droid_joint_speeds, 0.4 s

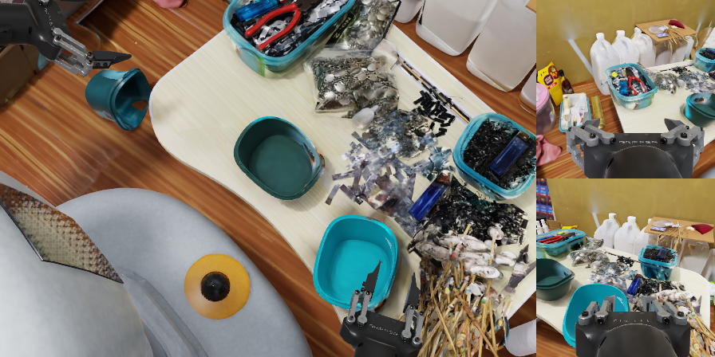R joints -9 13 -93 126 51 18 38, 363 -164 104, 78 41 -47, 49 -87 4, 41. L joints 113 -80 -72 -136 -13 35 44, 307 321 167, 78 -23 -58, -28 -96 0, 102. Camera 126 -188 930, 23 26 -94, 75 -67 0

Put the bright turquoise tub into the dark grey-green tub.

[-0.05, -0.01, -0.03, -0.03, -0.13, 0.09, 0.03, 0.58, 0.00, 0.00, 0.00, 0.00, 0.00, 0.00, 0.00, 0.00]
